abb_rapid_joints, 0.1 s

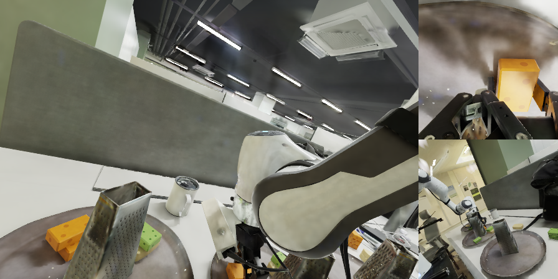R joints 45 44 -21 -111 3 142 124, 537 186 18, -5 -29 -96, 99 -17 0, 49. Camera 312 513 346, 88 -45 -16, -37 -86 36
MoveAbsJ [44.8,43.7,-21.0,-110.7,3.3,142.2,124.2], vmax, fine, tool0;
g_MoveTo 49.4;

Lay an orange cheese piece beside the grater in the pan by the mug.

MoveAbsJ [44.7,43.4,-21.1,-110.5,3.2,141.6,124.1], vmax, fine, tool0;
g_MoveTo 79.0;
